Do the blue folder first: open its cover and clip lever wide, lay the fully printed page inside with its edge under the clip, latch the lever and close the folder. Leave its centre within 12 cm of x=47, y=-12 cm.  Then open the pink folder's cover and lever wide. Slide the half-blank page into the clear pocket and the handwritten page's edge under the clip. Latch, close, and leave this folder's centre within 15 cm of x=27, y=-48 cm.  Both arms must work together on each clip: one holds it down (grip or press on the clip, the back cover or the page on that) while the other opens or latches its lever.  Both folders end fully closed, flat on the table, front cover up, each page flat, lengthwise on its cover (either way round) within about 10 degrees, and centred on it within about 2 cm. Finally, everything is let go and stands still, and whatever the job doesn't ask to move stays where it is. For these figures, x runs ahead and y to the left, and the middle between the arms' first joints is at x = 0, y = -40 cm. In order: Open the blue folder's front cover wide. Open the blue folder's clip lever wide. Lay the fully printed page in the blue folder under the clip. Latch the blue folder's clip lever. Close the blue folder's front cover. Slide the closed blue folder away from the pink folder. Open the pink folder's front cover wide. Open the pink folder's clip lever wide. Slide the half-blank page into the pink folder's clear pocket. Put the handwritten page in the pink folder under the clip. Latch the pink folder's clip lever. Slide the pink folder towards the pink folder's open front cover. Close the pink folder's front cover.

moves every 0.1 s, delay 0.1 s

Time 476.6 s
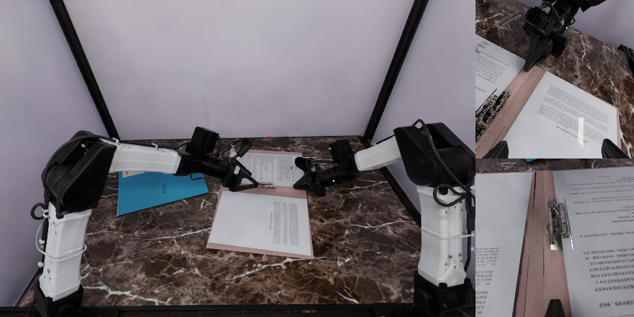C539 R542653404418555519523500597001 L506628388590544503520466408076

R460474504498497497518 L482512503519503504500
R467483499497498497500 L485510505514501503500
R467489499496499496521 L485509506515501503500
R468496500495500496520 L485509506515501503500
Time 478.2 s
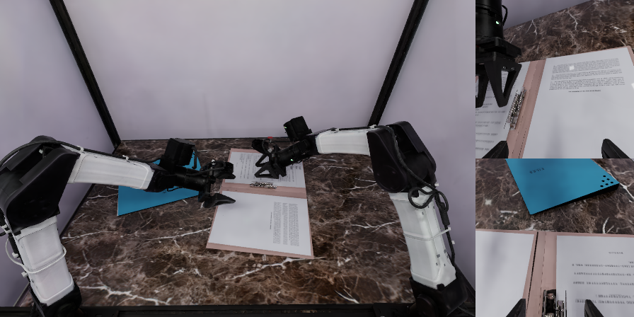C539 R509640411420558513514498599049 L490629378589545512498530405076

R499512499497502498500 L476516498529507508500
R499511498498501498500 L476517499528507509500
R498506498 L476518500528507509500
R498502498 L477518499528506509500
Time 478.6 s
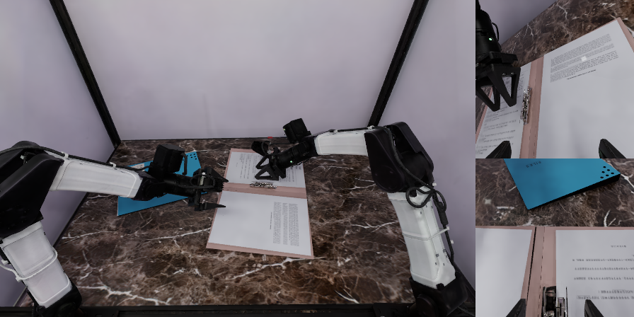C539 R509643411421560513516500599049 L484630375588545516487555417072

R498500498 L477519498528507510500
R498500498 L477520498528507510500
L478520500528507510500
L478521500527506510500
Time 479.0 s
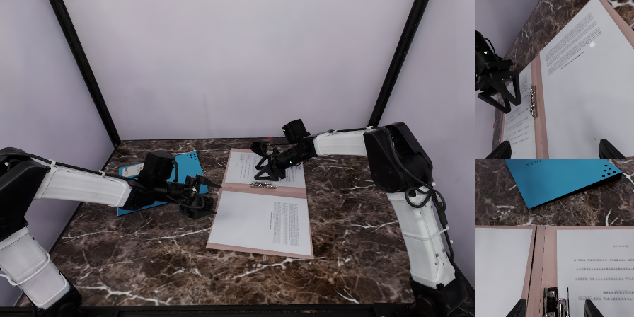C539 R509644410421560513516500599049 L478632371587545520476574437072

L483518502519504508500
L485517503518503508500
L486516504516503508500
L485519503516502508500
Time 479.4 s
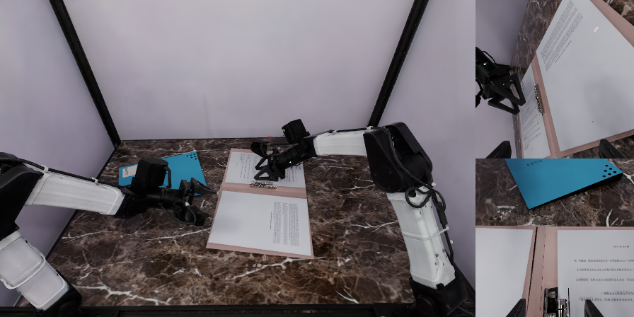C539 R509644410421560512516500599049 L474634369586545523468584456072

L487518504510501507500
L488518504509500507500
L488516504509500506500
L487518503509500507500
